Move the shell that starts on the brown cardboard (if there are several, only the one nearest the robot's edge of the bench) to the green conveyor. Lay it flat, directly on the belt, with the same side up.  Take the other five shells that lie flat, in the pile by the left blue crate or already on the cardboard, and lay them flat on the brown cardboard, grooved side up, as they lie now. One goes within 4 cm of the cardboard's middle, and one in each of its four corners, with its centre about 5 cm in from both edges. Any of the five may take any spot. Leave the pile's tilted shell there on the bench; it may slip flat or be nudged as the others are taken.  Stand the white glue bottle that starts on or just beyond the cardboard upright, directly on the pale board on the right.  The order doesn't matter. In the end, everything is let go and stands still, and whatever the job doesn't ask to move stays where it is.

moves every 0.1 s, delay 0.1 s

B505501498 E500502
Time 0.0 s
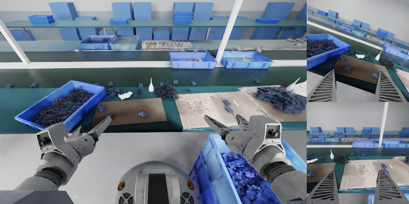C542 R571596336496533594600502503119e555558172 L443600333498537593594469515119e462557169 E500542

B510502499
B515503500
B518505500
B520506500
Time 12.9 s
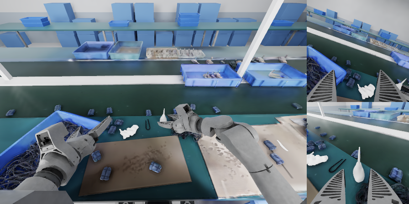C542 R512643368444558559575504567071e576601238 L438603336499537593594469513119e454559172 E500542

R498501507
R499499506
R499499505
R498500506
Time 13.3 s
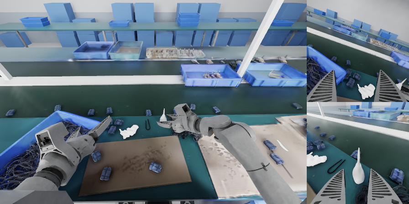C542 R511644369444558559575504567071e575601239 L438603336499537593594469513119e454559172 E500542

R498500506
R499499506
R500499505
R500498504
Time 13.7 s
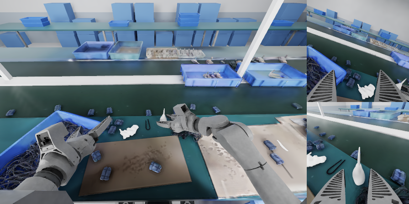C542 R511645370444558559575504567071e574601239 L438603336499537593594469513119e454559172 E500542

R500498503501501500495
R500498503501501500495
R500498503501500500492
R501498502501500499492
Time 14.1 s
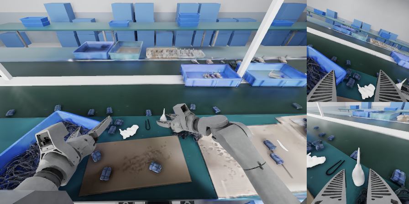C542 R510645371444558560575504566063e574601240 L438603336499537593594469513119e454559172 E500542

R500498502501500500492
R500499501500500500492
R501500501500500500492
R501500500500500500492
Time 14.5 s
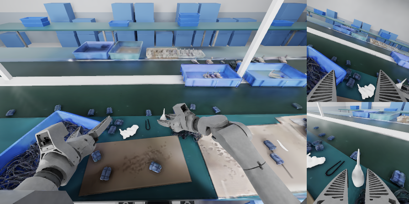C542 R510644371444557560575503566051e574601240 L438603336499537593594469513119e454559172 E500542

R501501500500500500492
R501500500500500500492
R500500500500500500492
R501500500500500500492
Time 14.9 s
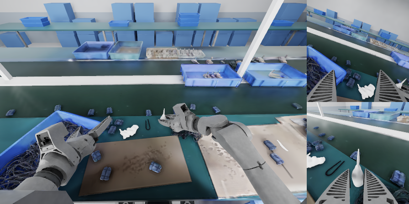C542 R510644371444558560575503566038e574601240 L438603336499537593594469513119e454559172 E500542

R501500500500500500492
R500500500500500500492
R500500500500500500495
R500500500500500500492
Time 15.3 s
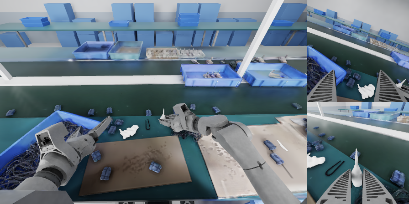C542 R510644371444558560575503566032e574601240 L438603336499537593594469513119e454559172 E500542

R500491500500501500495
R500483500500501500495
R503474499500501500506
R504467499
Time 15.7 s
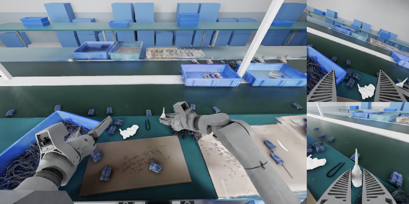C542 R511638371445558561576503565031e575601240 L438603336499537593594469513119e454559172 E500542

R510470493
R517475488
R523486481499501500500
R524492478
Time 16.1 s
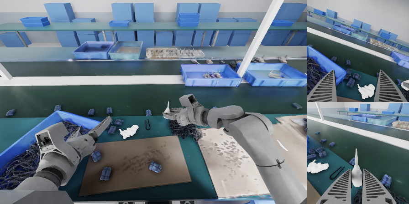C542 R518627368446557562576502565031e578600239 L438603336499537593594469513119e454559172 E500542

R525498476498501500500
R525501477
R525502476
R525502477500501500500
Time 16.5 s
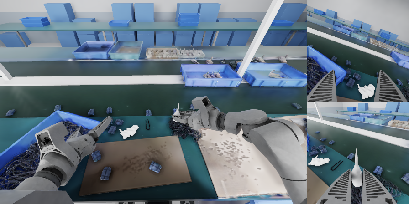C542 R529626361447558562577503564031e582598231 L438603336499537593594469513119e454559172 E500542

R524503477
R523504476
R524505477499500501500
R524506477
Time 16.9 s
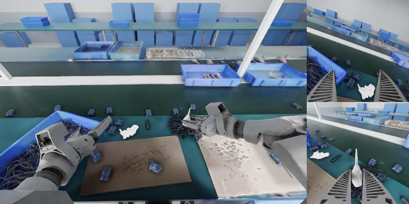C542 R542626352448557563578502562031e585594218 L438603336499537593594469513119e454559172 E500542

R524507477499501501500
R524508478
R524509478499501501500
R525509478
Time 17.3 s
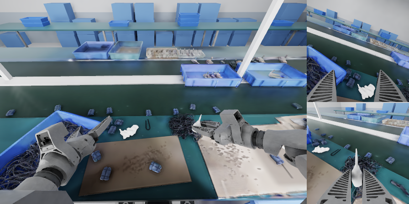C542 R553628344449557564579502562031e586589208 L438603336499537593594469513119e454559172 E500542

R525510478499502501500
R525511479
R522512480
R520512482499501501500
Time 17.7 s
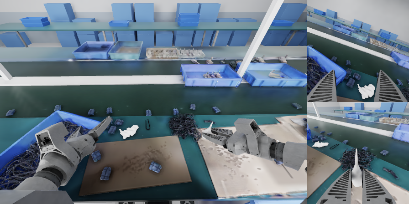C542 R562631337450558564580502560031e585586201 L438603336499537593594469513119e454559172 E500542

R516512486
R513512489500502500500
R507507494
R506507496
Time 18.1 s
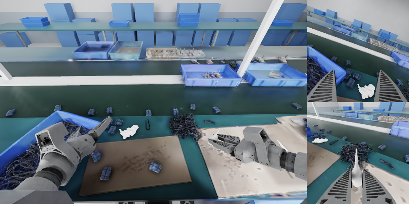C542 R568636331450558565581503559031e583583196 L438603336499537593594469513119e454559172 E500542

R507509497
R505507497
R502507498500501501500
R501508498
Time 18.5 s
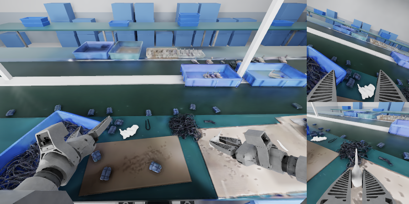C542 R570638331451558565581502559031e583583195 L438603336499537593594469513119e454559172 E500542

R500507499
R499506499
R499506500
R499505500
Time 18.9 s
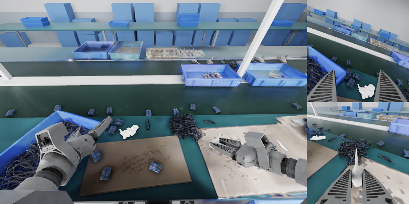C542 R571640330451557566581503558031e582583195 L438603336499537593594469513119e454559172 E500542

R499504501
R498504501
R498505501
R499505501
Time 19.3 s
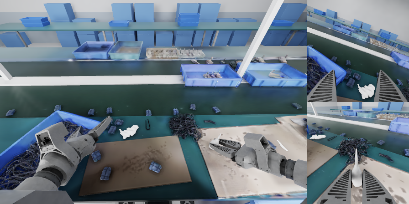C542 R571642330451558565581503558031e581583195 L438603336499537593594469513119e454559172 E500542

R499503502500501500529
R498501502500501500529
R498501501500500500517
R499502500
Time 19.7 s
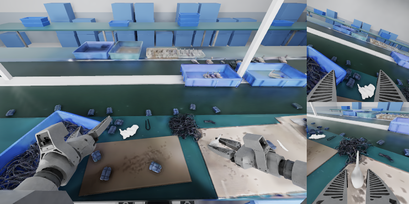C542 R571642330452557566582502558058e581583195 L438603336499537593594469513119e454559172 E500542

R499501500
R498501500
hold
hold
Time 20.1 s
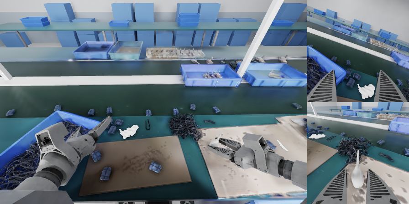C542 R570643330451558566582503558059e581583195 L438603336499537593594469513119e454559172 E500542

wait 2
R505494494
R510489487
R512484479
R510481475
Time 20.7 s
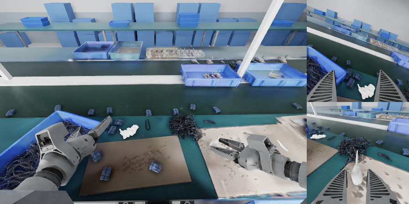C542 R574639326452558566582503558059e580580192 L438603336499537593594469513119e454559172 E500542

R503482472
R496483470
R488485471500498501500
R483488472500497501500
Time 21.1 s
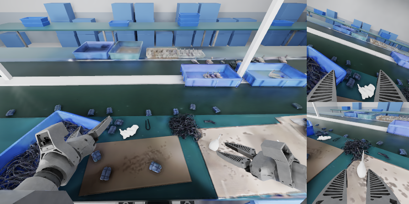C542 R573633316451558566581503558059e578575185 L438603336499537593594469513119e454559172 E500542

R478490475501490502500
R475492477502484503500
R474495483502481502500
R471496487502480502500e537493510
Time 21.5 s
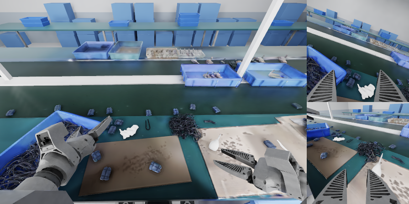C542 R563630305437555555568505573059e581570182 L438603336499537593594469513119e454559172 E500542

R467497492501480501496e544492515
R467501491500479500500
R466500493499479499500
R467499498500480497500e545493533
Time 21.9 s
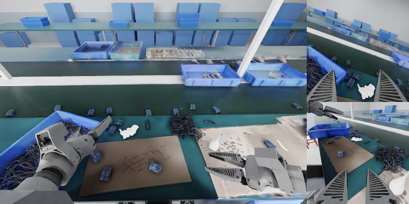C542 R550630302424554535545505589056e596568190 L438603336499537593594469513119e454559172 E500542

R467501499498482493500e550486536
R467504496495482490500
R466503497494486487495
R467502502494491484495
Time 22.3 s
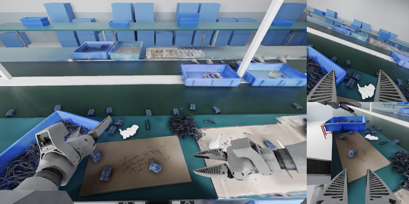C542 R537631301426566514525507597053e612566207 L438603336499537593594469513119e454559172 E500542

R467503501494495482500e533491566
R469502502495498481500e528494586
R471503503496500480500
R476501512498502478500
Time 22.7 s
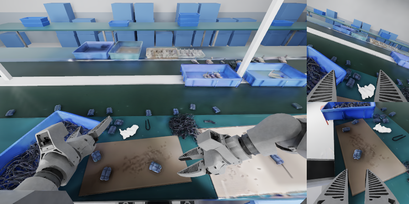C542 R524634298440580504524513596051e621565229 L438603336499537593594469513119e454559172 E500542

R476498518500502484495e484512626
R487499515500501478495e479487646
R487500513499501471500e458479664
R492500514499502465500e443460673
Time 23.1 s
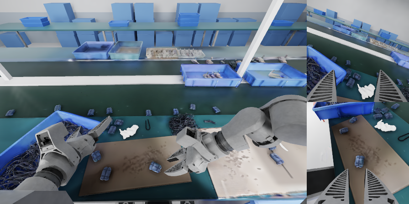C542 R511635300445584503531517593046e619570256 L438603336499537593594469513119e454559172 E500542

R496501510497501458500e431421686
R513501510499499458500e439411667
R530506516500501450500e425375669
R547513522500504443500e409355657
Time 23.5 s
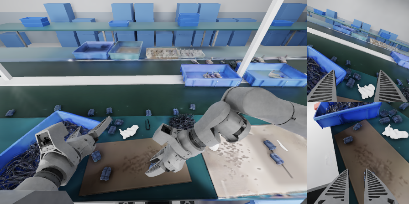C542 R490631296447585495532525591046e606566286 L438603336499537593594469513119e454559172 E500542

R563518530503506445500e419359628
R576522540508507449500e435369596
R577519549511508458500e453387564
R558508550512507472500e470413537
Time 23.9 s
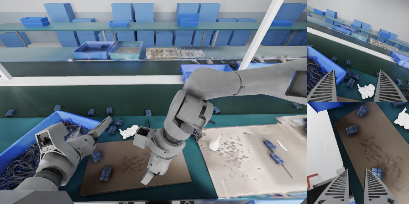C542 R500636294483598491540516590046e591545313 L438603336499537593594469513119e454559172 E500542

R518495538509505485500e467444522
R494495514502504491500
R491498505500502495500
R493500502e481479505
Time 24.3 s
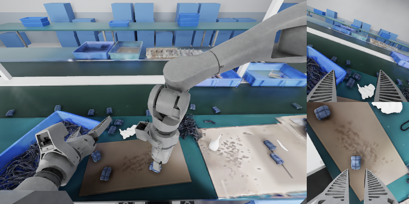C542 R504636303499600498546502589046e579525322 L438603336499537593594469513119e454559172 E500542

R493501500e485475504
R492498505
R494499504
R494500502e489482501
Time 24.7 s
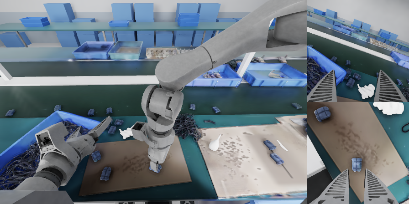C542 R503636303500600497546502589046e574519323 L438603336499537593594469513119e454559172 E500542

R493501501e485476501
R491499506
R494499504
R497499501e496495500
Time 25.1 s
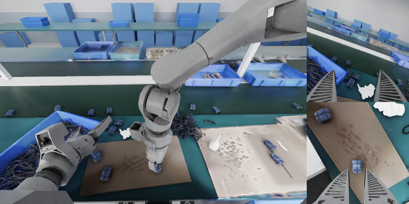C542 R501636303500600498546502589046e570514324 L438603336499537593594469513119e454559172 E500542

R497499500e497495500
R498499501
R498500500
hold
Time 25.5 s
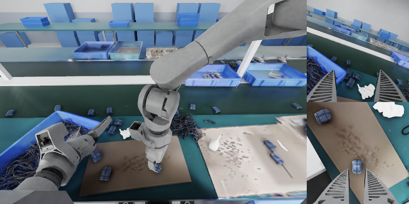C542 R501636304499600498546502589046e569513324 L438603336499537593594469513119e454559172 E500542

hold
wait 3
R500508499
R500515500
R499511500
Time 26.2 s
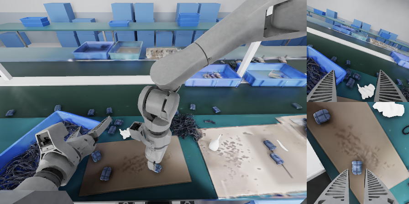C542 R501638304499600498547502588046e569513324 L438603336499537593594469513119e454559172 E500542

R499509499e492494500
R499511500e491494500
R498506504
R499505503
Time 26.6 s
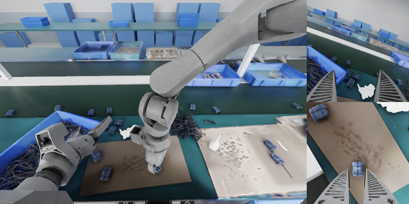C542 R501642303499600497547503588046e567514324 L438603336499537593594469513119e454559172 E500542

R500507502
R500506500
R499505499e494496500
R499506500e493496500
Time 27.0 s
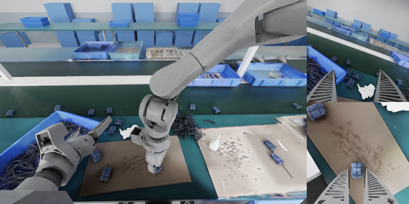C542 R501644303499600497547503588046e567515324 L438603336499537593594469513119e454559172 E500542

R498502504
R499502503
R500504502
R500504502
